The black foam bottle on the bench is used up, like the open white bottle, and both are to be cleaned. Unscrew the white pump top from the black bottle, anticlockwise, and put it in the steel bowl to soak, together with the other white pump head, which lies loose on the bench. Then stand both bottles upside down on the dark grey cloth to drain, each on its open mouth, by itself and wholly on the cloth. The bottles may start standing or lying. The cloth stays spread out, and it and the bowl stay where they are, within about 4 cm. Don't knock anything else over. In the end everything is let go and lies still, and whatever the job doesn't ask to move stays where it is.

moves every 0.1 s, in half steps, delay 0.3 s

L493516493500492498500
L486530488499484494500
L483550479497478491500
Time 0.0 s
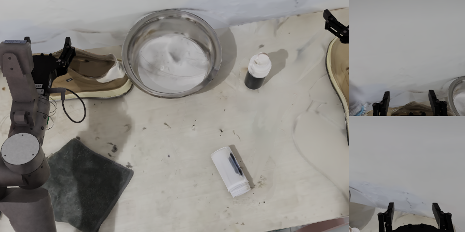C570 R584704382465527590593499537070e590727255 L440704365502527596600499498071e444730232

L478556476498472489500
L480564472496470487500
L480564472496472487500e532504465
L483564469496472489500e518502464
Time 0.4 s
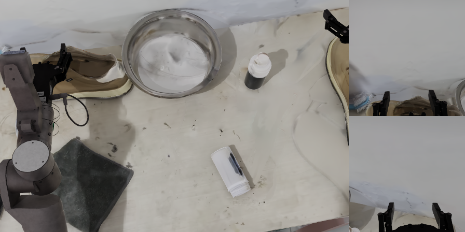C570 R584704382465527590593499537070e590727255 L436711362490527596599496511071e451732228

L481564466495472491500
L487564467498472489500
L486564465498470489500e525498474
L488564464496472487500e512498478
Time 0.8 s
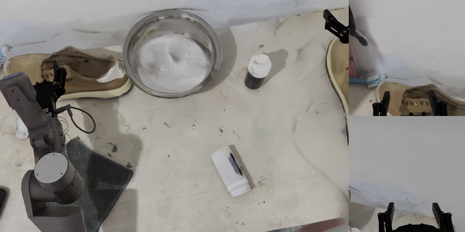C570 R584704382465527590593499537070e590727255 L430722356471530591594488533071e459733222

L486560463495472491500
L488558462496472489500
L494554463498474489500e512498490
L496534475499482494500e483502493
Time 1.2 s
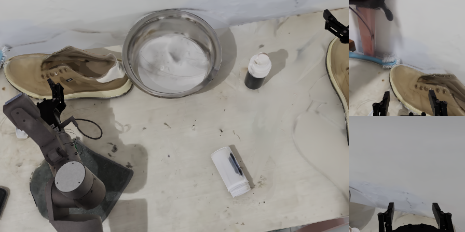C570 R584704382465527590593499537070e590727255 L426734348454533582583482553071e465732217

L499526482497484495500
L497524479497478491500
L502516488499484494500
L499512492499482494500e484504522
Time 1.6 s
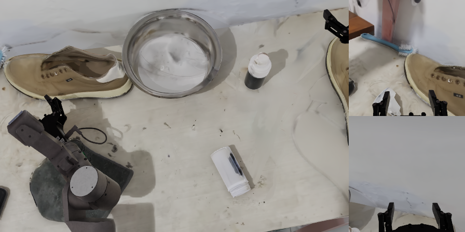C570 R584704382465527590593499537070e590727255 L424743342443538573571478567071e468732216

L496512487497474491500e482504534
L499508494499472492500
L503510494500474490500
L503508496499484494500e489500529
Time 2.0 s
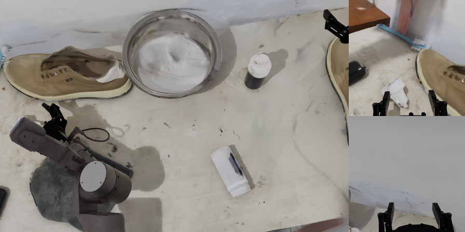C570 R584704382465527590593499537070e590727255 L423747338434542562558476578071e470732219

L500504498499484496500e481500529
L497506495499478496500
L500504498501484494500
L501506496499486494500
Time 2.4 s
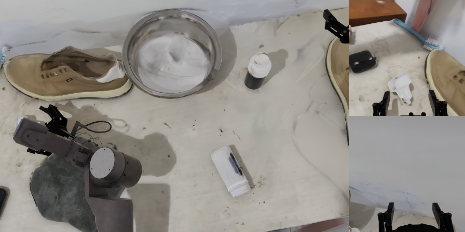C570 R584704382465527590593499537070e590727255 L423749336427547550542474587071e471731226

L497508491499482494500e493496529
L500504500501490496500e492498521
L499498504
hold
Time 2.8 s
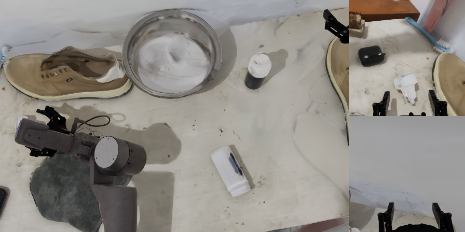C570 R584704382465527590593499537070e590727255 L423750334423550539529473592071e471731231

hold
R487504496496494497500 L487506506
R473508491491490492500 L472512510500498500500
R460512487486484488500 L458518511
R448512485484478485500 L455522515
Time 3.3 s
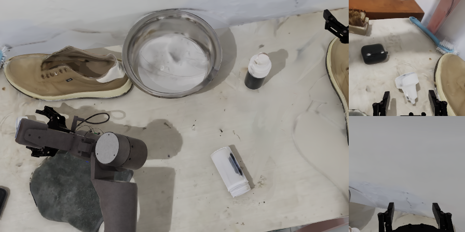C570 R583704382464528589593499538070e591727255 L422751334423551538527472592071e470731233

R448518481482478485500 L464518512
R451528478481478483500 L474514508e472500512
R454534474481476483500 L487508506500498500460e476500508
R456536472481476483500 L493500503500498502460
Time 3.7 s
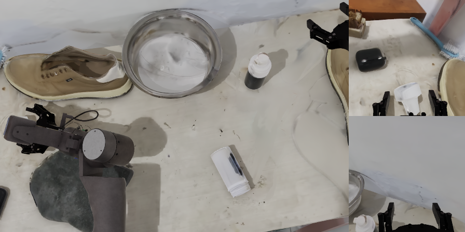C570 R574708379456540580587497549070e597724257 L415754337422551537526472593071e467731235

R462540471481476483500 L500498502500500500460
R462542471481476483500 L500500500500500500460
R468546470481476483500 L500498500500500500460
R471546469480476485500 L500498500500500500460
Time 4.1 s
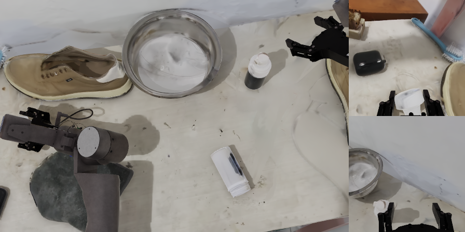C570 R564715373449556565577496564070e605719261 L413756338422551536525472593050e464731237

R478546472482480485500 L500482500
R480542476484482485500e533462520 L500468500
R488524488491490492500e530466513 L500474502
R498518498497496493500 L500474502
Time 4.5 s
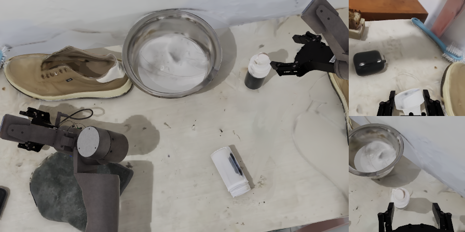C570 R557725366446570546564498577070e612713265 L413755338422551536525473593050e464731237

R494520497497494495500 L502468500
R494514497496496497500 L502474502
R495510503 L502488502
R493512507e509488506 L502494502
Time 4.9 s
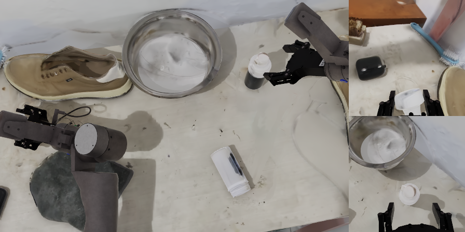C570 R554730363447576538558500582070e616708268 L412750337422551536525473593050e463730237

R489514506e507488505 L502496502
R499514506
R497508504
R493508505
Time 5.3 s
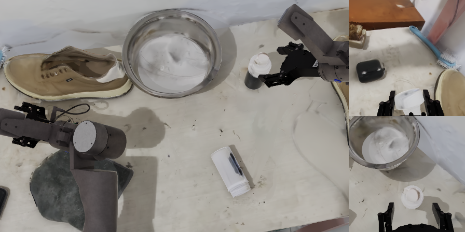C570 R552733364446576536557501582070e616707269 L412747338422551536525473593050e464730238

R491510507
R493508505
R495506503
R495506505
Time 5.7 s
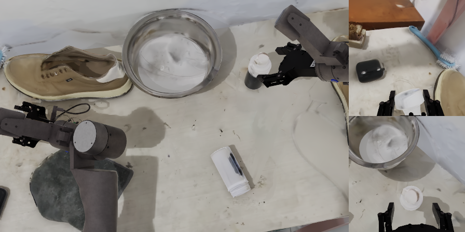C570 R551735364447576536557500582070e616707269 L413747338422551536525473593050e464730238

R495506503e503494505
R498502502e506492503
R504500503
hold
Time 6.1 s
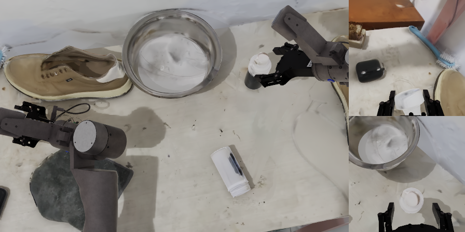C570 R550736365447576536557501582070e615707270 L413747338422551536525472593050e464730238

hold
hold
R493512503 L515490507498508500490
R485524508 L530482513498516500490
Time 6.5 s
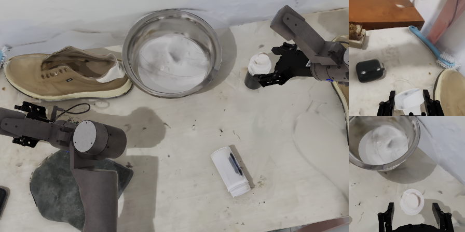C570 R549736365447576536557500582070e615706270 L413747338422551536525472593050e464730238

R479528507 L545474520498524500490
R481524505 L555472523496530499490
R487514504500498500460 L557466526496530499490
R492506501500498500460 L557466526498530500490
R496502501500500500460 L557464526498532500490
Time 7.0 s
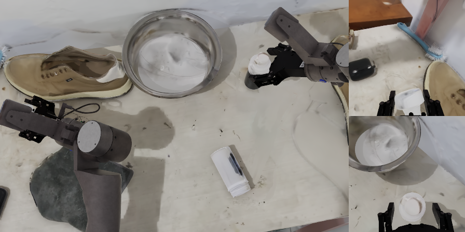C570 R547740367447576537557500582070e614708270 L420743341428552545537474589050e464730237

R496500499500500500460 L557466524496530499490
R496498499500500500460 L555466525496530499490
R498496500500500500460 L558462528498530498490
R498470500 L557462526498530498490
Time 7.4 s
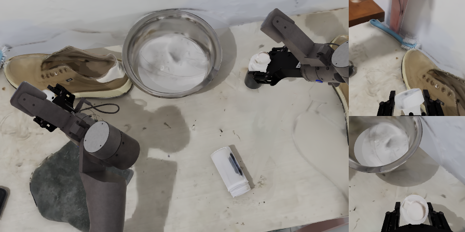C570 R546741367447577536556500583047e613708271 L432736347440555559556477579050e464731237

R496446499 L559462526498530500490
R497426504 L555462525498528500490
R498424502 L555464525498528498490
R498444502 L534476518500518498490
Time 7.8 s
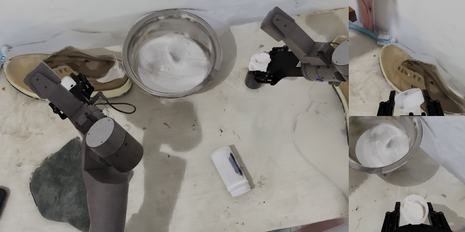C570 R546739367447577536557501582047e613707272 L444729352455557569572478565050e464730239

R498466502 L534480518498518500490
R498478500 L549482522496526499490
R498484500 L560488528498530498490e475492526
R498492500e510488504 L560502528496530499490e461492526
